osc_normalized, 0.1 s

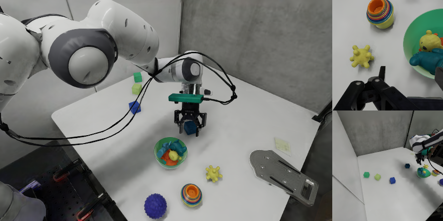R 617 -151 158, -43 -39 -81, -30 91 -29, 74. Camera 195 -399 750, 53 49 -69, 69 -72 2

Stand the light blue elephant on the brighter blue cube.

[-0.014, 0.076, 0.024, 0.036, 0.024, -0.012, -0.68]
